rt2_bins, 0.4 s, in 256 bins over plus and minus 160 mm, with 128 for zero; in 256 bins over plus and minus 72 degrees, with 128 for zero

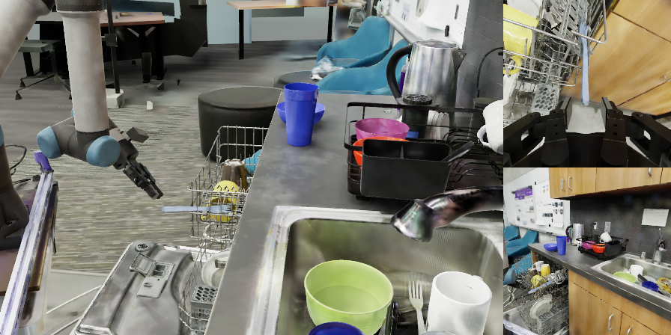R 348 196 575, 52 -54 -66, -33 -84 42, 35. Camera 260 -987 1146, 26 88 -40, 96 -29 0

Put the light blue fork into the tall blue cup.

0 143 118 107 98 139 125 149
